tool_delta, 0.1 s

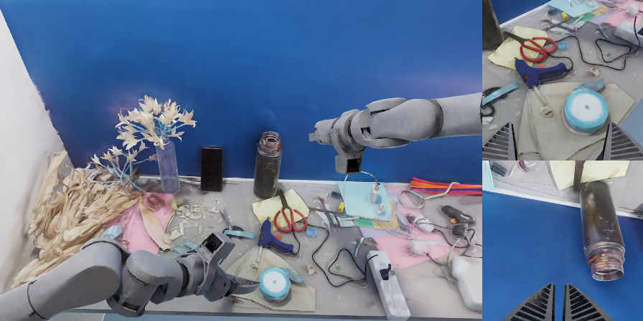R 228 550 725, -14 65 74, -98 1 -20, 10. L 22 731 416, 50 72 48, 69 0 -73, 99. Camera 876, 2 66 75, 100 -3 0

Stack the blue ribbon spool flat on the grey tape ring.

R500500500500500500499 L493490479500499500501
